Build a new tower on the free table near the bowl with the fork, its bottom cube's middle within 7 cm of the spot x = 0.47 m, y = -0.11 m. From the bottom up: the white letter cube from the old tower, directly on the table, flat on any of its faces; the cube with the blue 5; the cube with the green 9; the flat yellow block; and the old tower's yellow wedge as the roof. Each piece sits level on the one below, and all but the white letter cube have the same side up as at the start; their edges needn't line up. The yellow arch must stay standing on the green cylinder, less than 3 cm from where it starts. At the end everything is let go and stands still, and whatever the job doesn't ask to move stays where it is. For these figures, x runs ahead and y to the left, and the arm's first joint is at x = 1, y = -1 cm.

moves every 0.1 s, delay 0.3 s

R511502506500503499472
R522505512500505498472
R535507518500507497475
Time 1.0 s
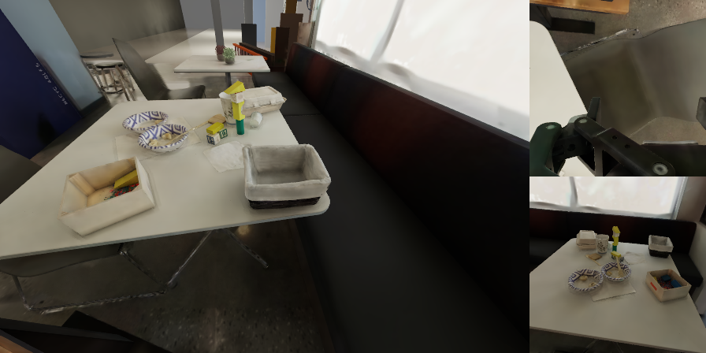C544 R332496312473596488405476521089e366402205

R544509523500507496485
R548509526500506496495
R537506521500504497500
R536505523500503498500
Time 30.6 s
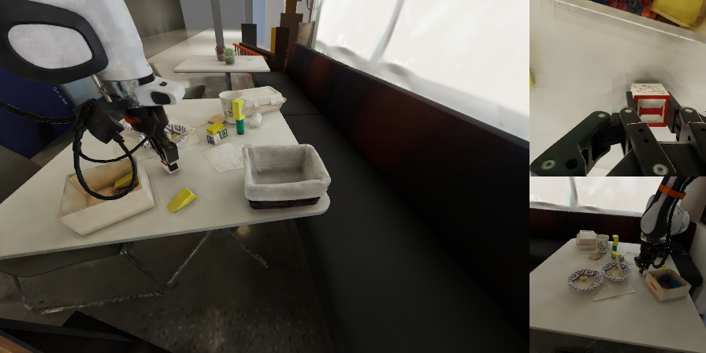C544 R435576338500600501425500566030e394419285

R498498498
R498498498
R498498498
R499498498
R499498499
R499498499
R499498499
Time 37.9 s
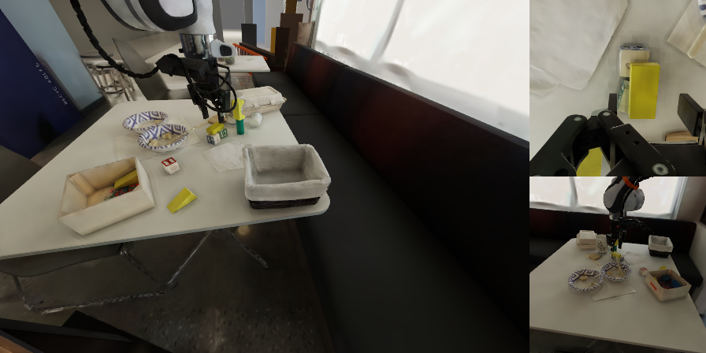C544 R458564383500600499410500543060e402437298

hold
R500506499
R499512499
R500517499
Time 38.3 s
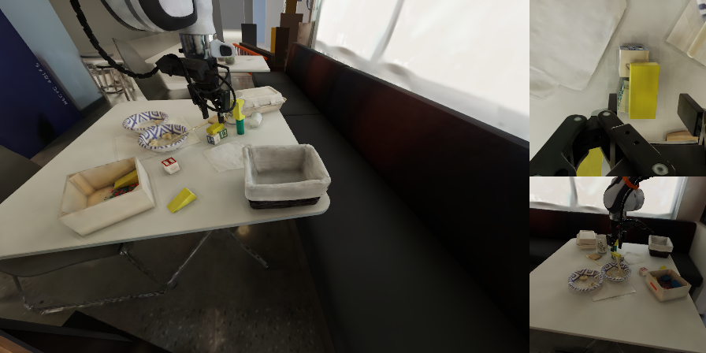C544 R457564383500600499410500544060e402437298

R500519500
R502516502
R503513504
R503508505
R503505506503500499500
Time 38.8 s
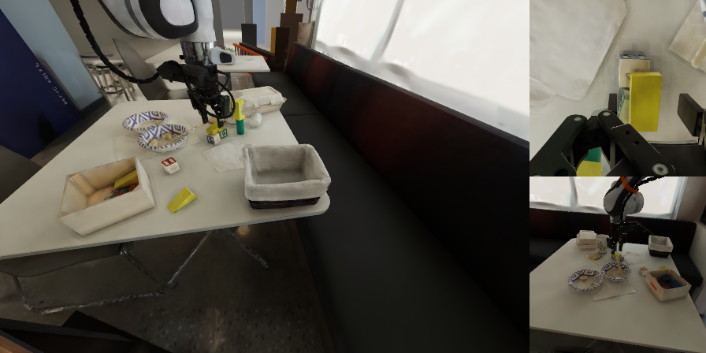C544 R457568382499600497410500544060e402439299

R503502506503500499500
R503501505503500499500
R503501505
R503502505
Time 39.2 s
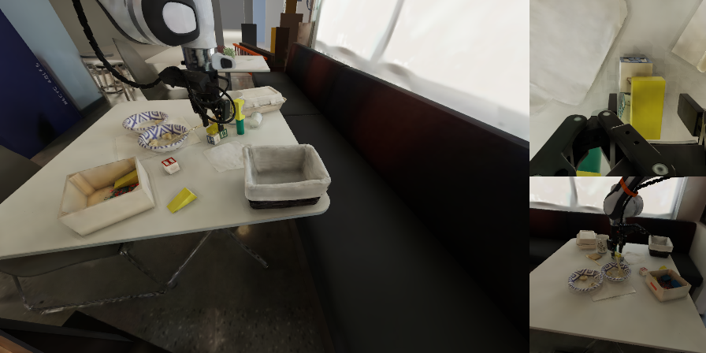C544 R457570382499600497410500544060e402441299

R502502503502500499460
R501502502501500500460
R500501501501500500460
R499500500501500500460
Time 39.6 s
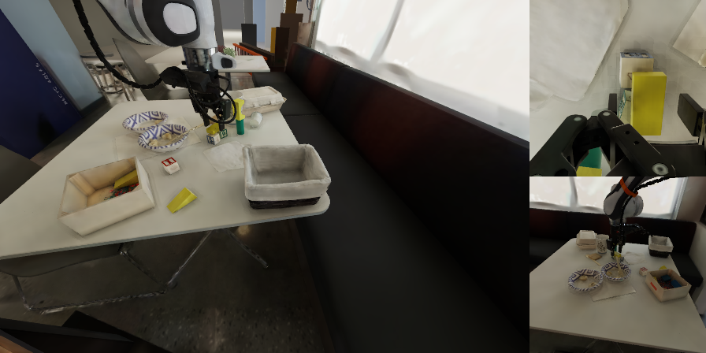C544 R457570383500600499410500544059e403441299

R499499500500500500464
R498499499500500500472
R498500499500500501472
R498500499500500501472
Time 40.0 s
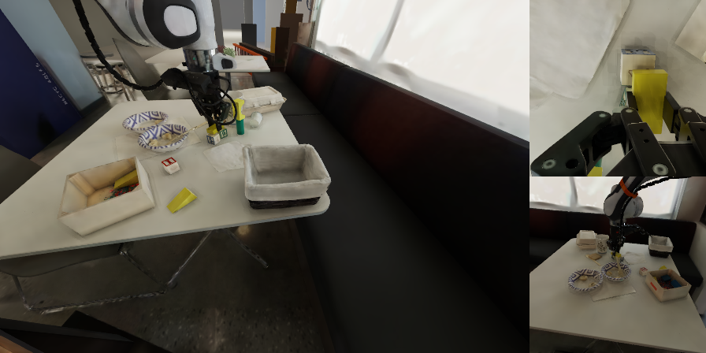C544 R458571383500600500410500544029e403441299

R498500499
R499500499
R499500499
R499500499
R499488496
R500477494
R502477480500501500490
R504479464499503500490
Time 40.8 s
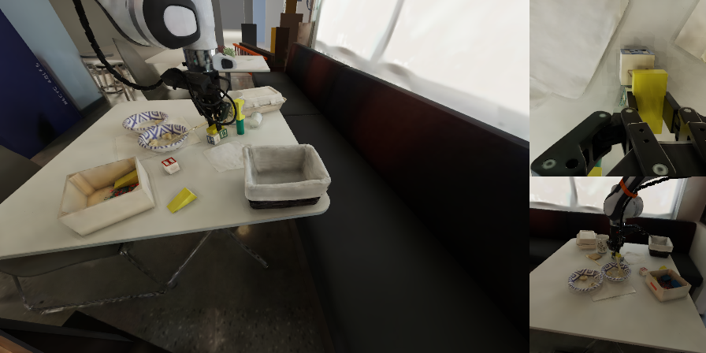C544 R458571383500600500410500544029e403441299

R505484450499504500490
R504488458499503500490
R504491457500503500490
R503494456500503500490
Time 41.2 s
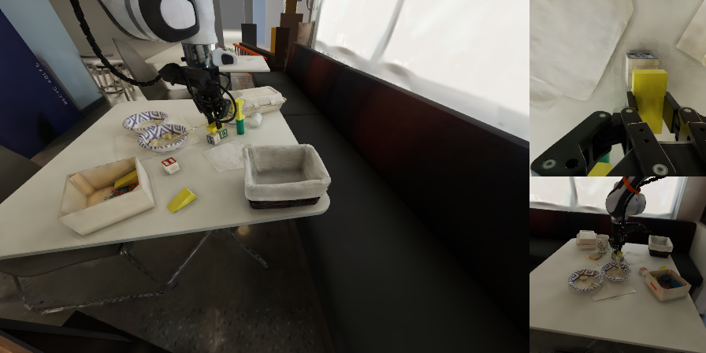C544 R459568379500600500411500546029e403438297

R505496451501503499490
R503495460
R504494459501503499490
R504494457501503499490
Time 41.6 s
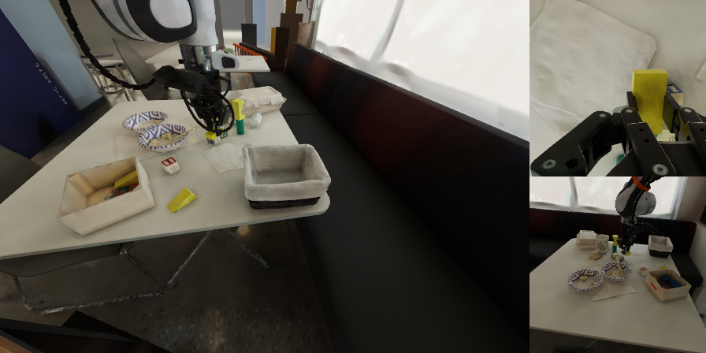C544 R461568368499600499414500550029e403432293

R505494452501504499490
R504493462
R504494460501502499490
R505494459501503499490
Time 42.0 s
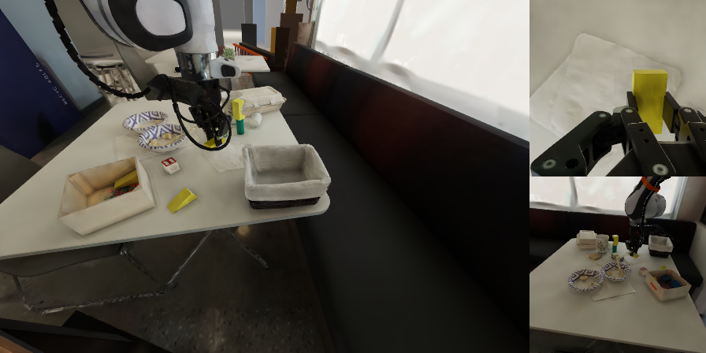C544 R463569358499600499416500554029e404428289

R506495454501503499490
R505494463
R505496463501502500490
R504498465501503499490
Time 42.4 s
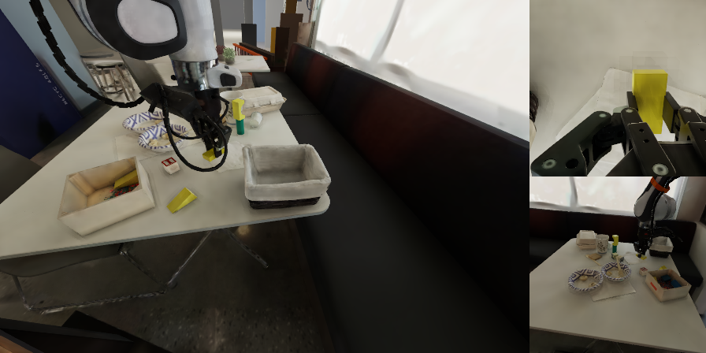C544 R465570344499600499419500558029e405425285

R504499466
R504499468501502499490
R503497475
R503499482501502499490
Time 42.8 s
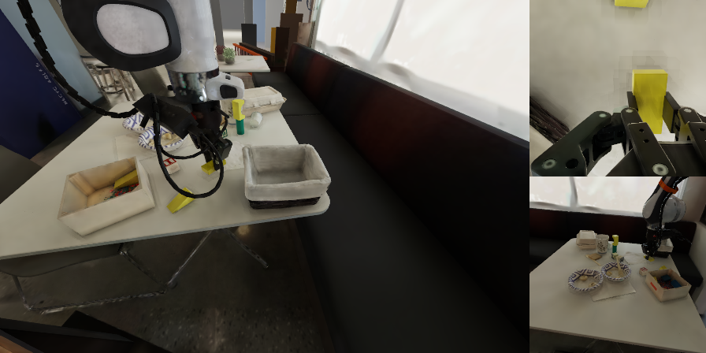C544 R467572333499600499421500562029e406423282

R502500488
R502501492501502499490
R502502494
R503503495501502499490
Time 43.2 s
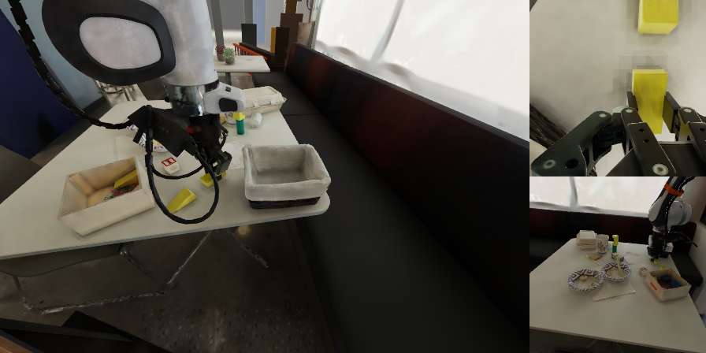C544 R468574326499600499423500564029e408422280

R504505496
R504507498
R504508499
R504506501
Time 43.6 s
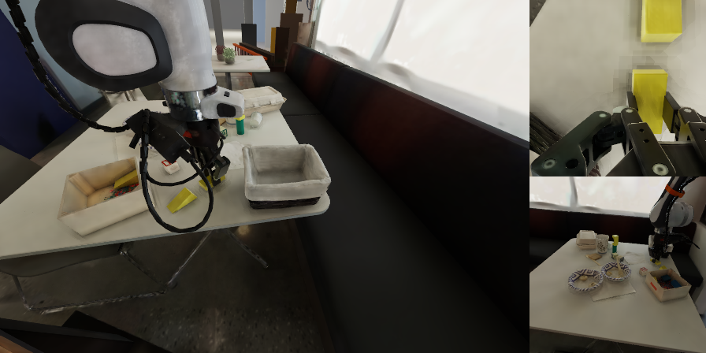C544 R468576324499600499425499566029e408422280

R504503502
R504501503
R504500503
R504500503
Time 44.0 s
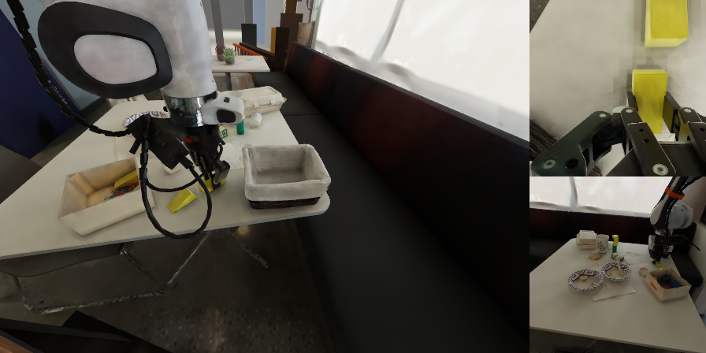C544 R468578323499600499426500567029e409423281

R503500503
R503500502
R502501501
R502501501
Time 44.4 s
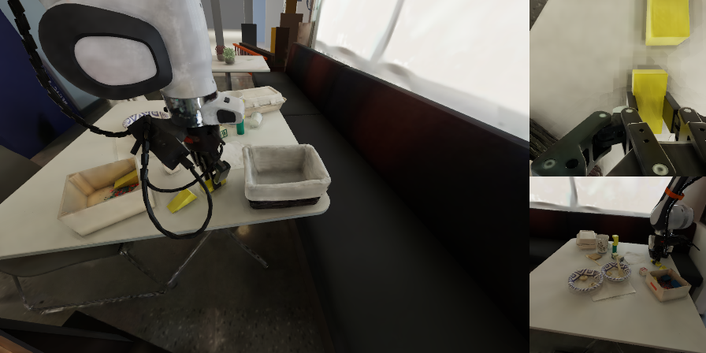C544 R468578323499600499426500567029e409423281

hold
hold
hold
hold
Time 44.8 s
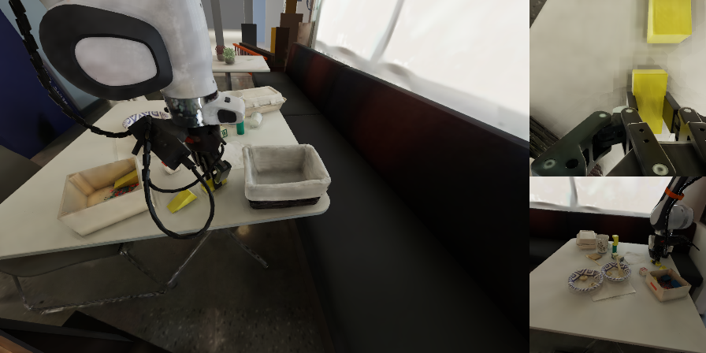C544 R468578324500600500425500566029e409424281

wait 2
R499501500
R499503500
R499503500
R500502500
R501501500500500500532
R501501500500500500532
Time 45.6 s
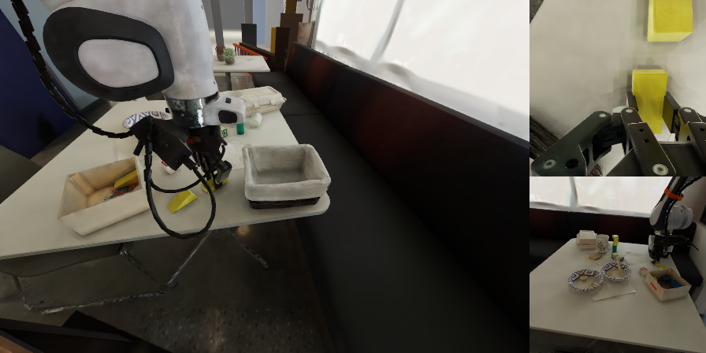C544 R468578324499600500425500566029e409424281

R500501499500500500532
R500501499500500500523
R500500500500500500513
hold
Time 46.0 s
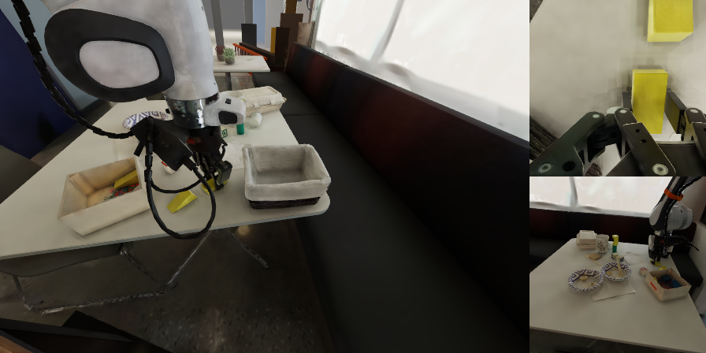C544 R469578324499600500425500566042e409424281

hold
hold
hold
hold
